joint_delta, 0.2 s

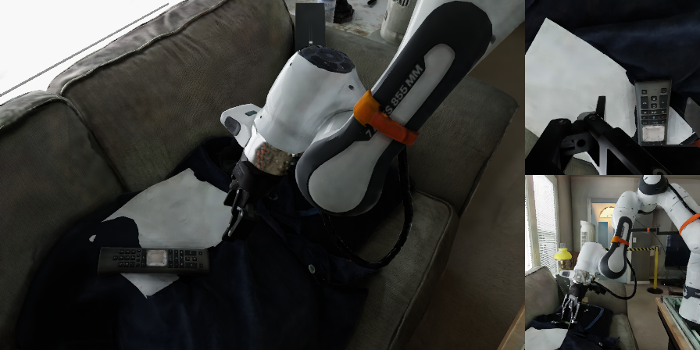R joints -35 36 37 -136 -25 179 -26, 554 128 221, 25 31 -92, -71 70 4, 75. Camera 213 398 818, 46 -48 -74, -72 -69 0

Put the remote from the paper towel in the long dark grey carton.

R476576538537476474432499
